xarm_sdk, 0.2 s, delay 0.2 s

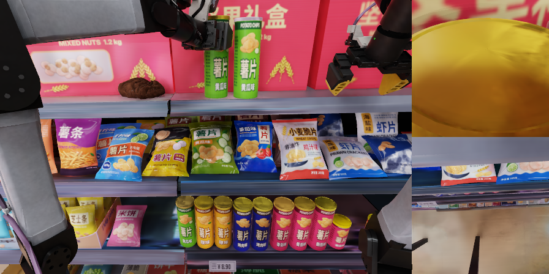R 270 -330 318, 47 -2 -88, -3 -100 0, 93. L 420 -9 427, 85 -49 -19, -50 -87 0, 68. Camera -238 -4 427, 92 4 -40, 3 -100 -3
right.set_servo_cartesian([269.8, -329.8, 317.7, 179.8, -28.0, -1.6])
right.set_gripper_position(850)
left.set_servo_cartesian([419.6, -9.3, 426.8, 179.6, -79.0, -29.7])
left.set_gripper_position(617)

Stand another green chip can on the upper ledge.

right.set_servo_cartesian([269.8, -329.7, 317.8, 179.8, -28.1, -1.6])
left.set_servo_cartesian([418.7, -8.5, 426.8, 179.4, -78.8, -29.3])
left.set_gripper_position(591)
